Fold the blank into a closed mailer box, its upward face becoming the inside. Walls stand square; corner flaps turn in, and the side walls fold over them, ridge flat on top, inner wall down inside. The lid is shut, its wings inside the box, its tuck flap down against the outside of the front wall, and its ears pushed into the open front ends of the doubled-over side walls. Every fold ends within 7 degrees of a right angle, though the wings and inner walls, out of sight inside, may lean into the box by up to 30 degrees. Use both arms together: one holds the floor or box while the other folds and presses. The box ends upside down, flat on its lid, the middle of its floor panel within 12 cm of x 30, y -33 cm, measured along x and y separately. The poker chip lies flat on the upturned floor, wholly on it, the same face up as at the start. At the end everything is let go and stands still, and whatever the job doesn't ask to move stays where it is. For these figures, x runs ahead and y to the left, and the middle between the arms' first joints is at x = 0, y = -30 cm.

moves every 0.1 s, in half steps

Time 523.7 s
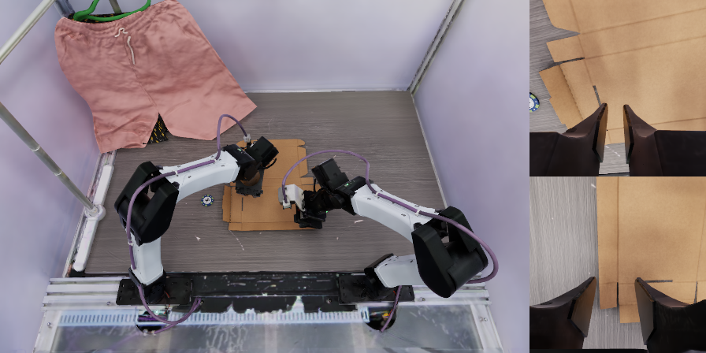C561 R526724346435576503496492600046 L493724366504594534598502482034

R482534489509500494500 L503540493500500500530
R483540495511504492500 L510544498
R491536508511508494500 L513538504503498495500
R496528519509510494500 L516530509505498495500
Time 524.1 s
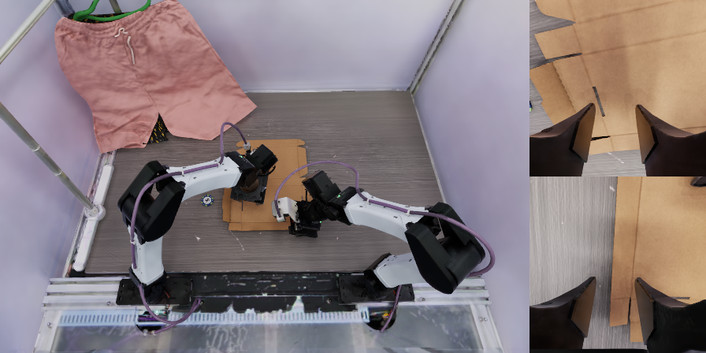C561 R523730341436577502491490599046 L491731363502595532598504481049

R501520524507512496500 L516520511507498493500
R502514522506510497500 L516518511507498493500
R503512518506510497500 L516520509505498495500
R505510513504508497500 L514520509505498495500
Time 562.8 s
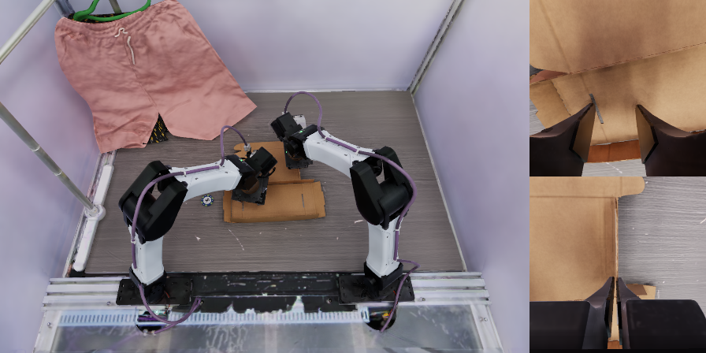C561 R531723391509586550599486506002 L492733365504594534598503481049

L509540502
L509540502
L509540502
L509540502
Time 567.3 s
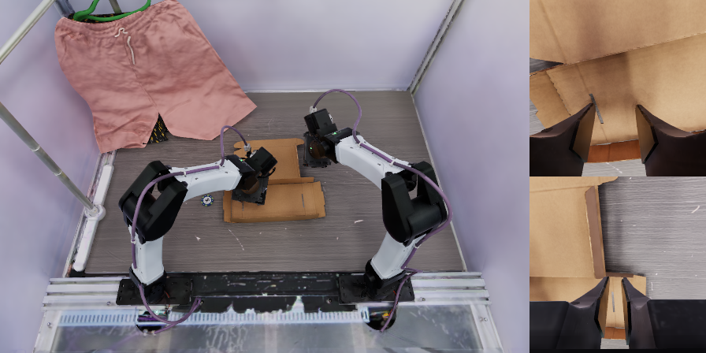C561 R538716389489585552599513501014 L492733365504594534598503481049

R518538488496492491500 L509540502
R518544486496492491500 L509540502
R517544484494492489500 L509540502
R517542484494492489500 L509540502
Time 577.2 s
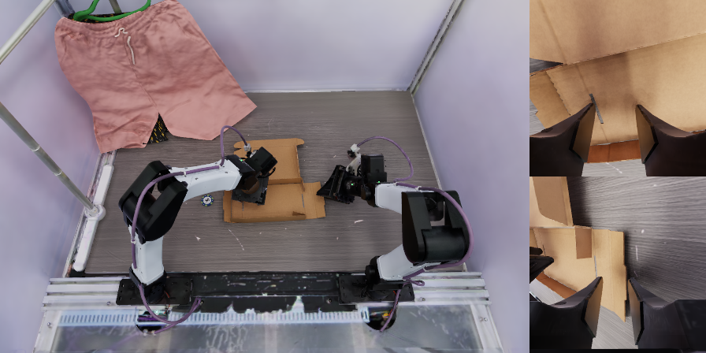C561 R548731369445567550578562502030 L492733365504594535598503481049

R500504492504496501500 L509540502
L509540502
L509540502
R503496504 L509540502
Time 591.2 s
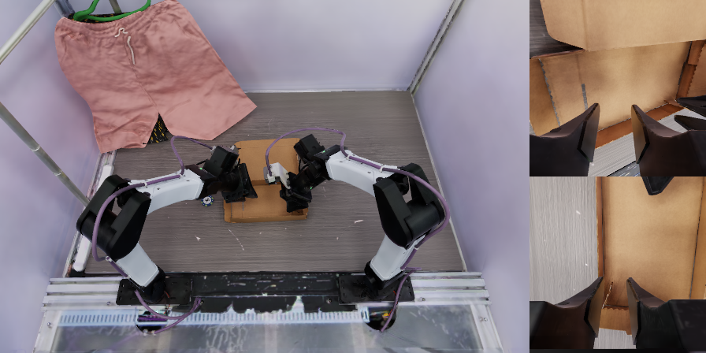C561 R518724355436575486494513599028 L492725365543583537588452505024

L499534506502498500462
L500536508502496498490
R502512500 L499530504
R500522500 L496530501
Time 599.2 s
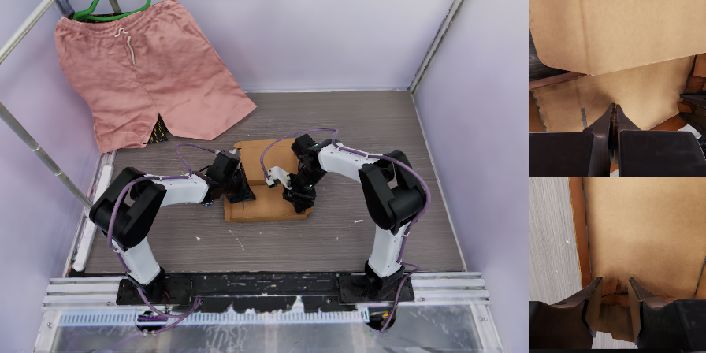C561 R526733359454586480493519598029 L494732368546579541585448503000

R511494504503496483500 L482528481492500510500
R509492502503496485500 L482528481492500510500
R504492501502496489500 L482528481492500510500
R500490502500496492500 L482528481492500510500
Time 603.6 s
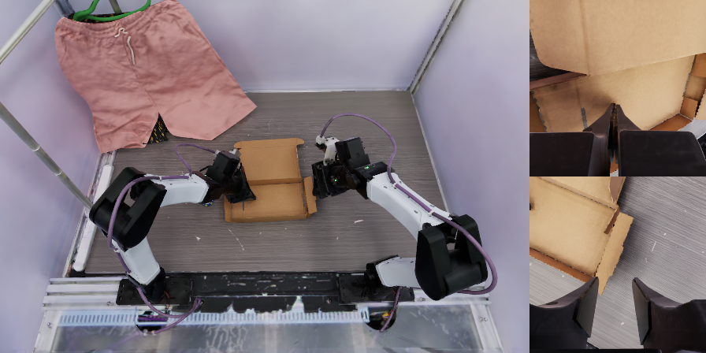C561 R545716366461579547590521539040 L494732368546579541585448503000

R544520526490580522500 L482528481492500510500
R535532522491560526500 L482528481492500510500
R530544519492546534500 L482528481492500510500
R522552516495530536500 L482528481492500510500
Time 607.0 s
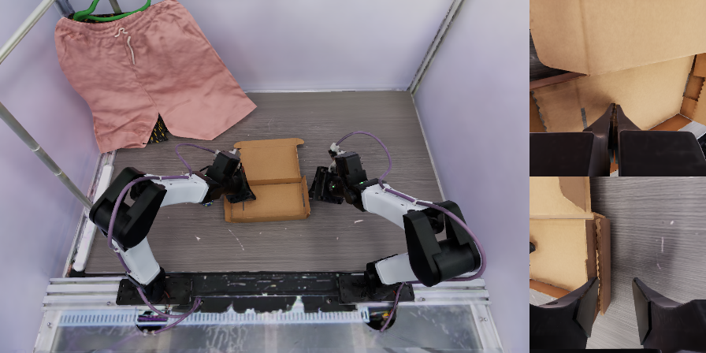C561 R541728366461576552591541507040 L494732368546579541585448503000

R493470514505504485500 L482528481492500510500
R496474511506504487500 L482528481492500510500
R496476511506504487500 L482528481492500510500
R494476509504504491500 L482528481492500510500
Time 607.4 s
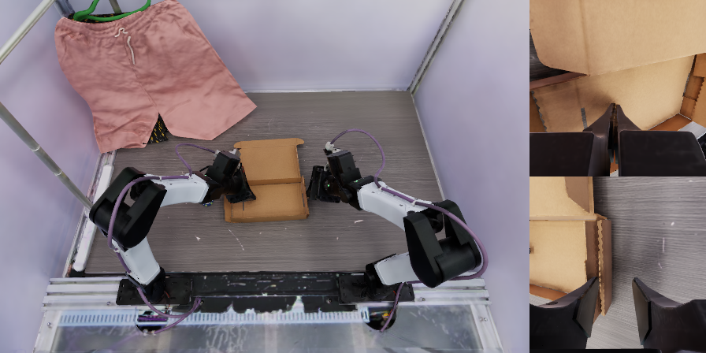C561 R540727367467578553594534507040 L494732368546579541585448503000

R494474511505504495500 L482528481492500510500
R498476513 L482528481492500510500
R498478511 L482528481492500510500
R496476511 L482528481492500510500
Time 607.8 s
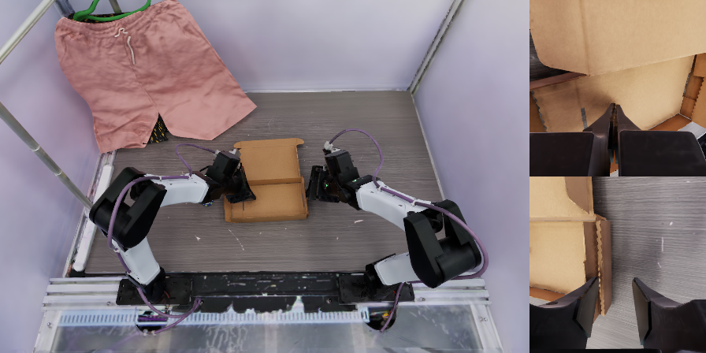C561 R540727367469579553594533506040 L494732368546579541585448503000

R494476511 L482528481492500510500
R494478509 L482528481492500510500
R495484507 L482528481492500510500
R498494502 L482528481492500510500
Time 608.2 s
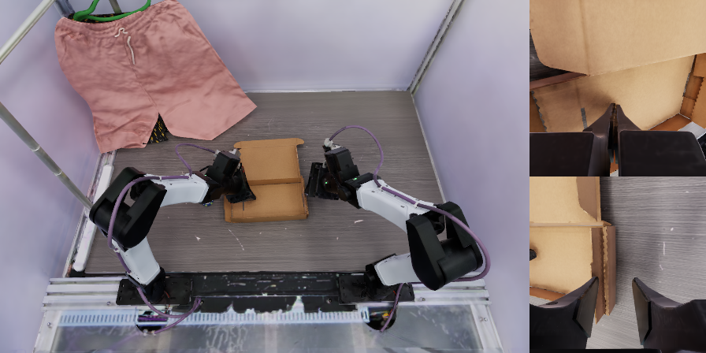C561 R540724368469578555594533506040 L494732368546579541585448503000

L482528481492500510500
L482528481492500510500
L482528481492500510500
L482528481492500510500
R496500501499500494500 L482528481492500510500
R492500500500500490500 L482528481492500510500
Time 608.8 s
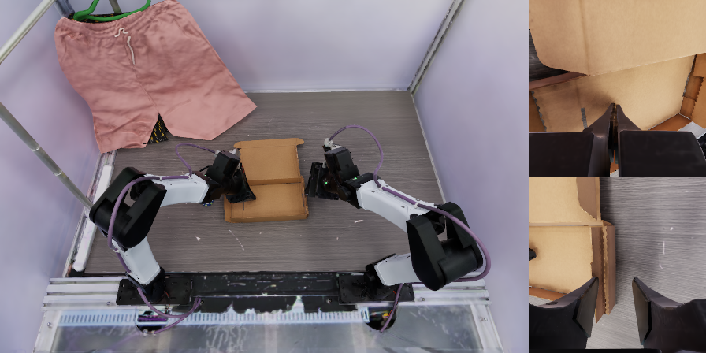C561 R539723368470578555595532507040 L494732368546579541585448503000

R490500500501500484500 L482528481492500510500
R491506498500500480500 L482528481492500510500
R497514494497502476500 L482528481492500510500
R499516494497504476500 L482528481492500510500
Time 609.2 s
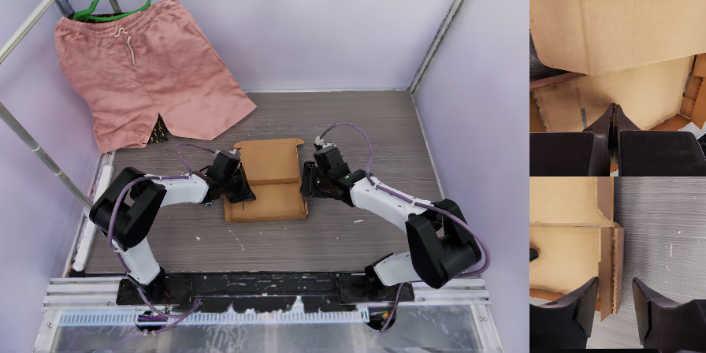C561 R536722368475579556597525509040 L494732368546579541585448503000

R501518494497504476500 L482528481492500510500
R501518494497504474500 L482528481492500510500
R503520495499506474500 L482528481492500510500
R504520497501506473500 L482528481492500510500
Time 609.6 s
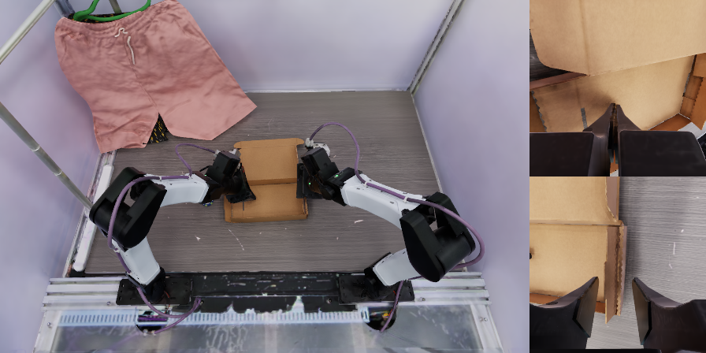C561 R534723368482581556598515510040 L494732368546579541585448503000

R507524496503506475500 L482528481492500510500
R509526496503506475500 L482528481492500510500
R512526498504506477500 L482528481492500510500
R512526500504506479500 L482528481492500510500
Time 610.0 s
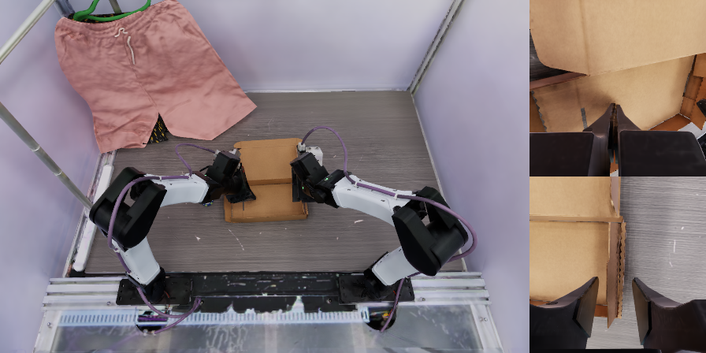C561 R533725367490581558599505510040 L494732368547579541585448503000

R513522502505506483500 L482528481492500510500
R513516504504506487500 L482528481492500510500
R511512504502504491500 L482528481492500510500
R509510504501504494500 L482528481492500510500
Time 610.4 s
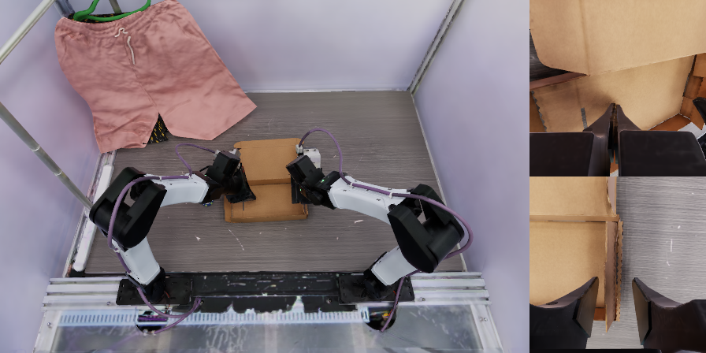C561 R534726367495580559600500509040 L494732368547579541585448503000

R509510502 L482528481492500510500
R507510503 L482528481492500510500
R506508501 L482528481492500510500
R502504502 L482528481492500510500
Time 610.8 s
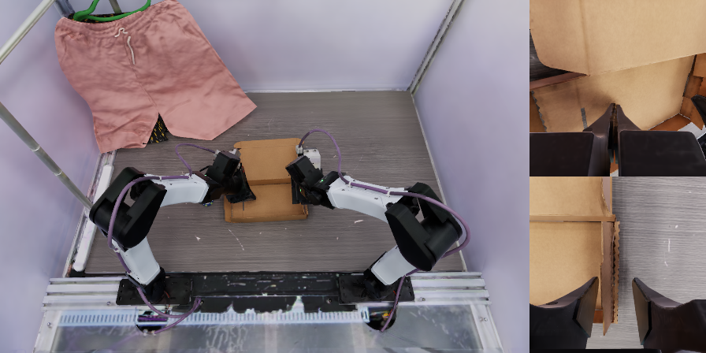C561 R535727367497581559600498508040 L494732368547579541585448503000

L482528481492500510500
L482528481492500510500
L482528481492500510500
L482528481492500510500
L482528481492500510500
R492490502501500506500 L482528481492500510500
R486480501500500508500 L482528481492500510500
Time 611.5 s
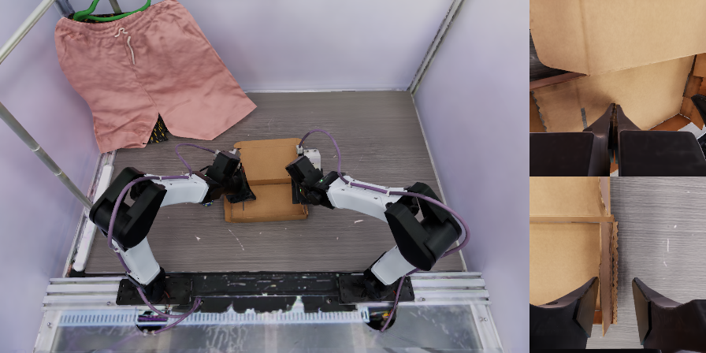C561 R535727367498581559600498507040 L494732368547579541585448503000

R478474500500500512500 L482528481492500510500
R469470500499498516500 L482528481492500510500
R466478492497498515500 L482528481492500510500
R465484489496498513500 L482528481492500510500
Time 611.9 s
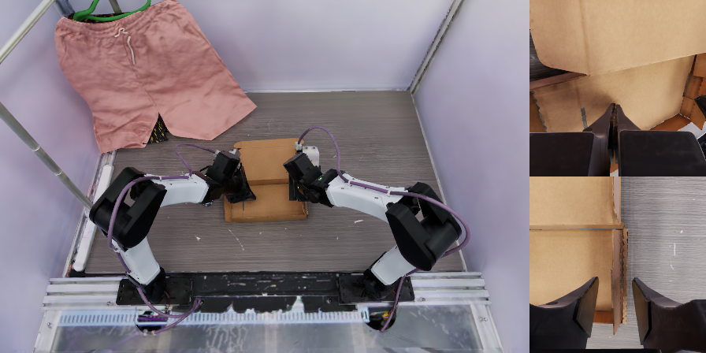C561 R531725368494579561600503506040 L494732368547579541585448503000

R467490486496496511500 L482528481492500510500
R469496488495498507500 L482528481492500510500
R475506489494498503500 L482528481492500510500
R478510490 L482528481492500510500
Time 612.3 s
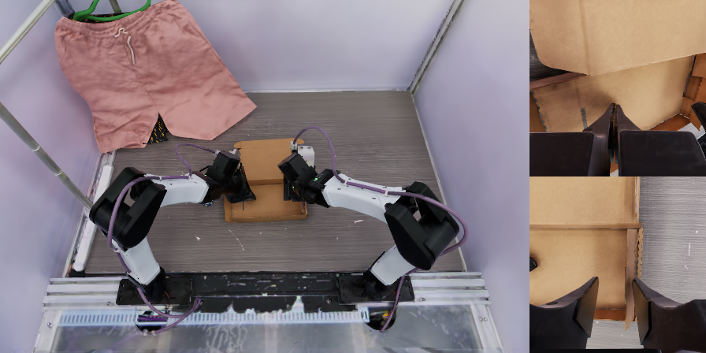C561 R526724368491579561600506507040 L494732368547579541585448503000

R488512490 L482528481492500510500
R493512493496500499500 L482528481492500510500
R493514495497500496500 L482528481492500510500
R493514495 L482528481492500510500
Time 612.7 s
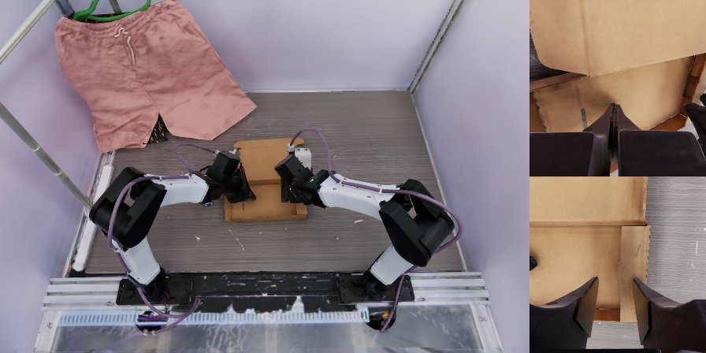C561 R525726367492580560600504507040 L494732368547579541585448503000

R495516497 L482528481492500510500
R497518496 L482528481492500510500
R497516494 L482528481492500510500
R497514494 L482528481492500510500
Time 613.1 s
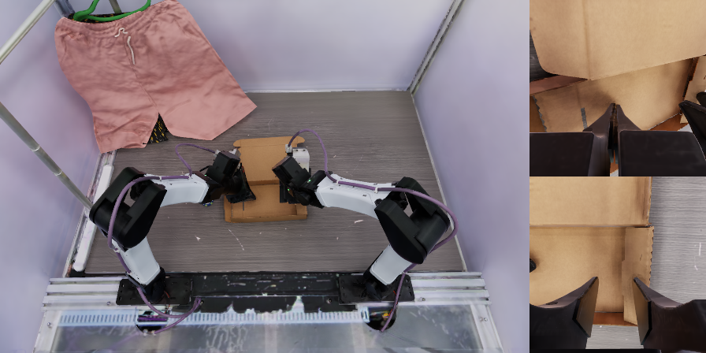C561 R524727367493580560600504507040 L494732368547579541585448503000

R499510494 L482528481492500510500
R501508494 L482528481492500510500
R501508494 L482528481492500510500
R501506494 L482528481492500510500
R501506494 L482528481492500510500
R503508493 L482528481492500510500
R503508493 L482528481492500510500
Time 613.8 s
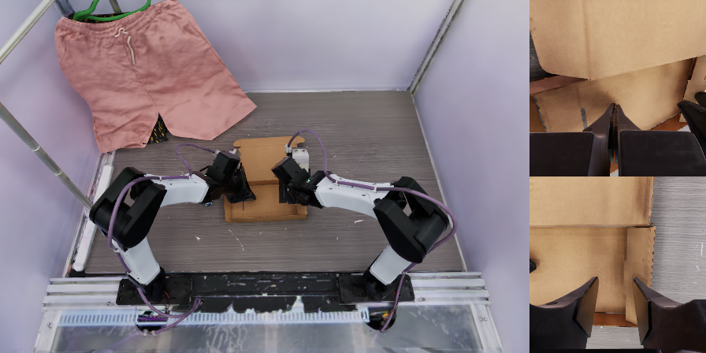C561 R524727367493580560600504507040 L494732368547579541585448503000

R503506493 L482528481492500510500
R503508493 L482528481492500510500
R503506493 L482528481492500510500
R501504496 L482528481492500510500
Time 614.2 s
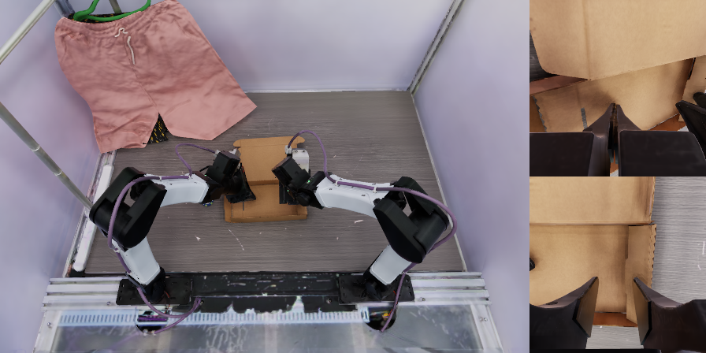C561 R524728367492580559600504507040 L494732368547579541585448503000

L482528481492500510500
L482528481492500510500
L482528481492500510500
R504488499501500496500 L482528481492500510500
R504476499 L482528481492500510500
R516470501501500494500 L482528481492500510500
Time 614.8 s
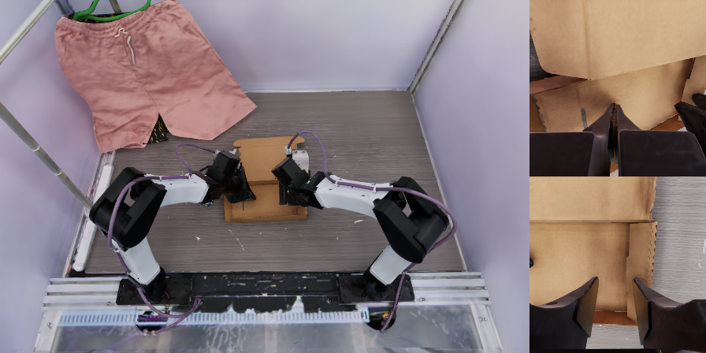C561 R525728366493581558600503508040 L494732368547579541585448503000

R527464505502500491500 L482528481492500510500
R541462510505500493500 L482528481492500510500
R549462513507500493500 L482528481492500510500
R554476514505500493500 L482528481492500510500
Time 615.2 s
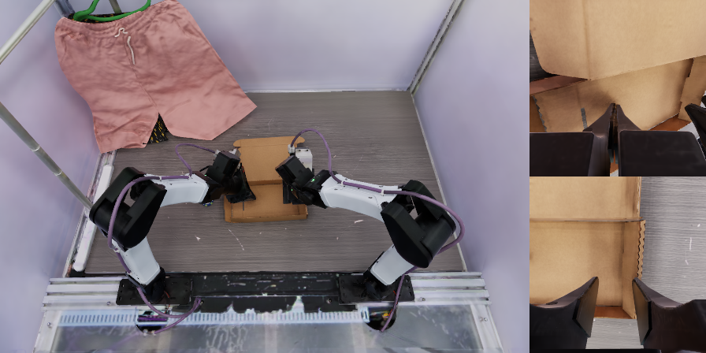C561 R528725366494580559600502507040 L494732368547579541585448503000

R554496508502500491500 L482528481492500510500
R541512500500498492500 L482528481492500510500
R527516501501498494500 L482528481492500510500
R512504508 L482528481492500510500
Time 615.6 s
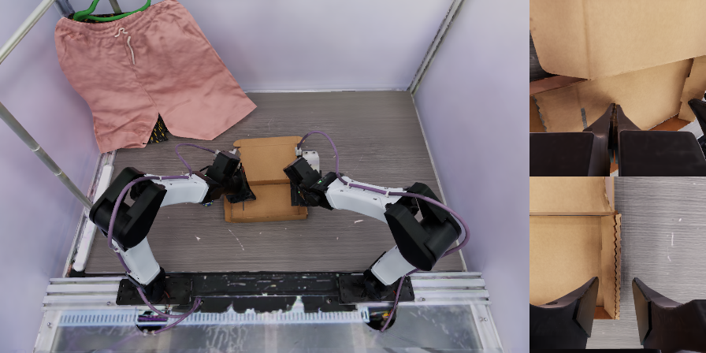C561 R534728365498582558600498507040 L494732368547579541585448503000

R507502513 L482528481492500510500
R505504513 L482528481492500510500
R507508513 L482528481492500510500
R506510511 L482528481492500510500
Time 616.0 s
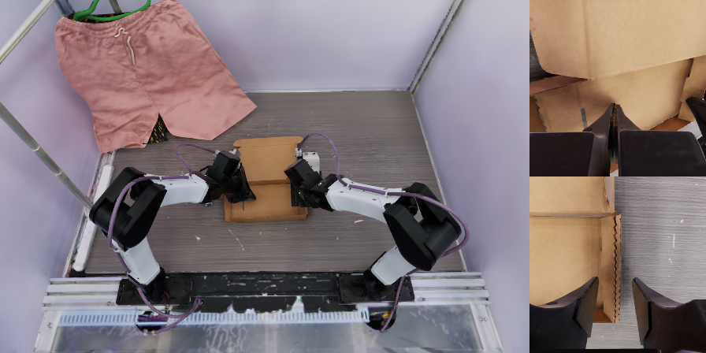C561 R534729365497581559600499507040 L494732368547579541585448503000

R506512511 L482528481492500510500
R508510511 L482528481492500510500
R506504511 L482528481492500510500
R506498511 L482528481492500510500
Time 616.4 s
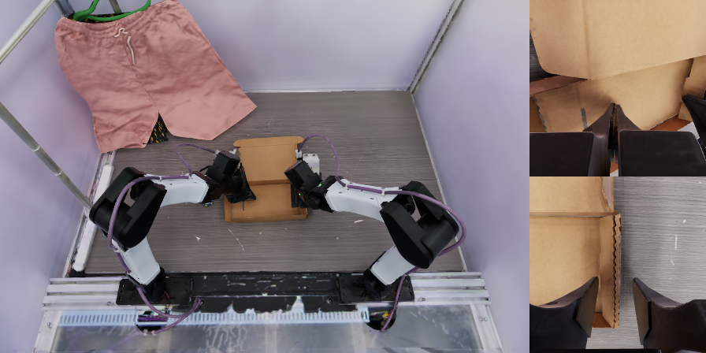C561 R534731365497581559600499507040 L494732368547579541585448503000

R506496511 L482528481492500510500
R506498509 L482528481492500510500
R508498509 L482528481492500510500
R505498507 L482528481492500510500
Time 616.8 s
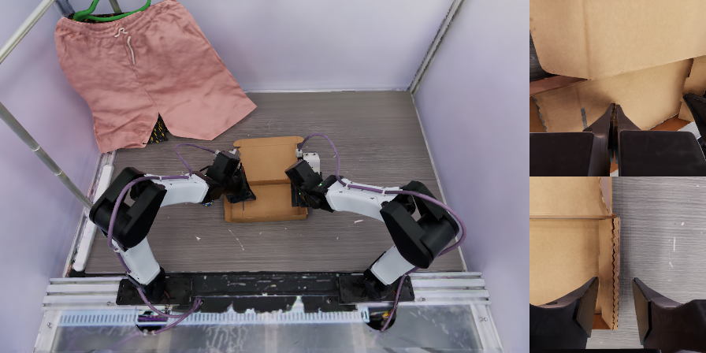C561 R535731366497580559600498507040 L494732368547579541585448503000

R503498506 L482528481492500510500
L482528481492500510500
L482528481492500510500
L482528481492500510500
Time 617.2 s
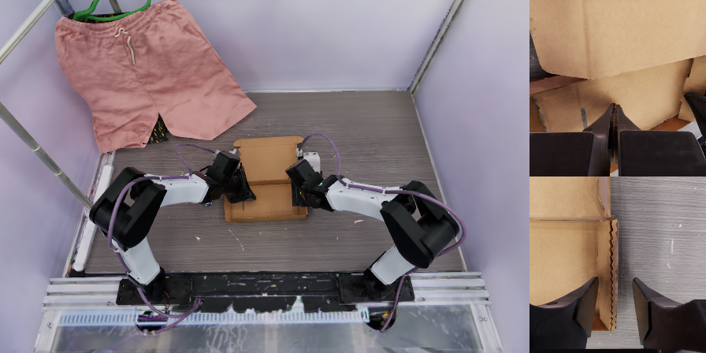C561 R535731366497580559600498508040 L494732368547579541585448503000

R496500501500500500470 L482528481492500510500
R492500500500500500470 L482528481492500510500
R494500499500500500479 L482528481492500510500
R494498501 L482528481492500510500
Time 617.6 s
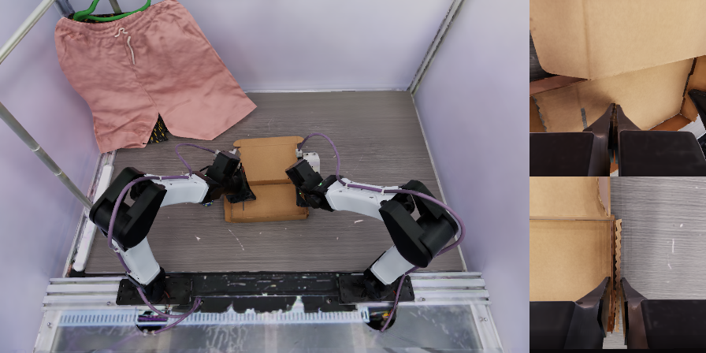C561 R535731366497581559600498508010 L494732368547579541585448503000

R494496501 L482528481492500510500
R494494501 L482528481492500510500
R494494501 L482528481492500510500
R494496501 L482528481492500510500
R496496503 L482528481492500510500
R496494503 L482528481492500510500
R496494503 L482528481492500510500
R496494503 L482528481492500510500
R496496503 L482528481492500510500
L482528481492500510500
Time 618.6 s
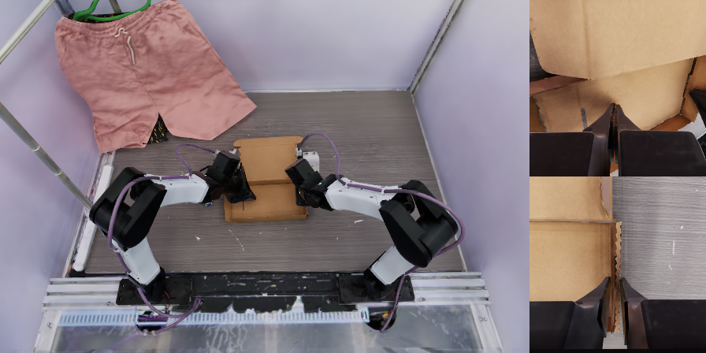C561 R534731367497580559600498508010 L494732368547579541585448503000

L482528481492500510500
L482528481492500510500
L482528481492500510500
L482528481492500510500
R502494500500500500514 L482528481492500510500
R502488500500500502514 L482528481492500510500
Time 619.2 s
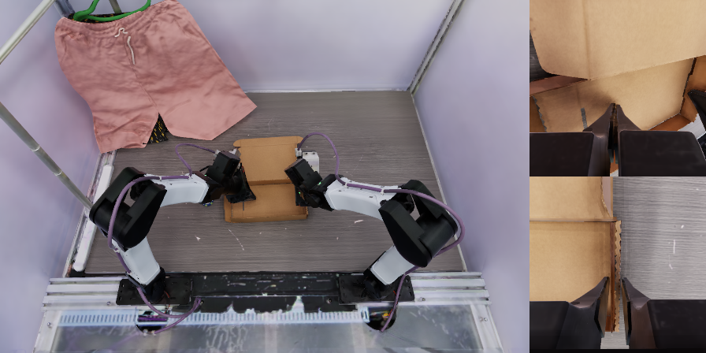C561 R534731367497581559600498508019 L494732368547578541585448503000

R502470500499500504510 L482528481492500510500
R500452500497500507500 L482528481492500510500
R490444502493500518500 L482510481492500510500
R479448498489500529500 L482494483492498510500
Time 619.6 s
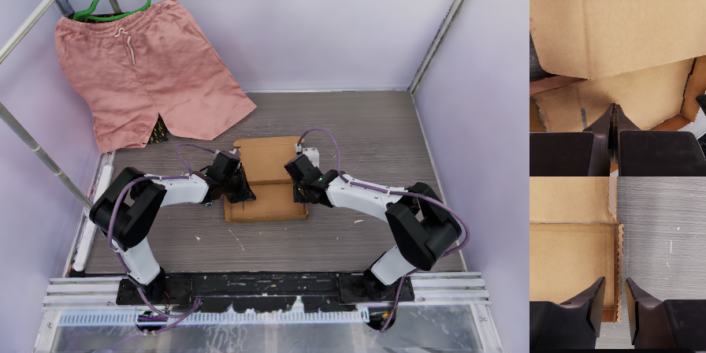C561 R533725367495581559600501508023 L494732368547578541585448503000

R470470494480498543500 L474476491495498515500
R463488487474496552500 L465460499498496519500
R453504487473492558500 L447440519506492529500
R444514486474490562500 L433418544517492533500
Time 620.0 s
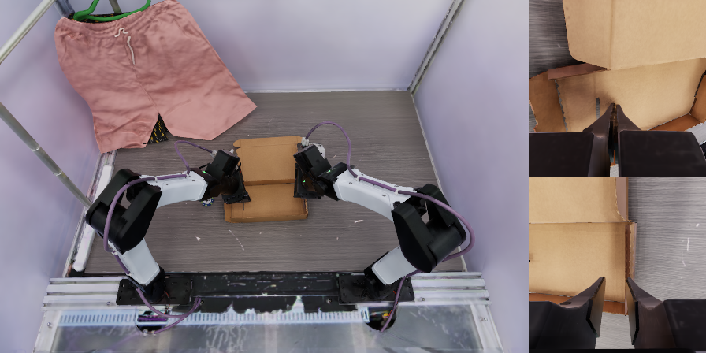C561 R529723367479584550598521505023 L489731367537584539590457508000

R447516490480490555500 L431410575523494536500
R457526486483490546500 L430416589523496536500
R471520485488492531500 L436440588515500534500
R480510490494494524500 L440464579509502533500
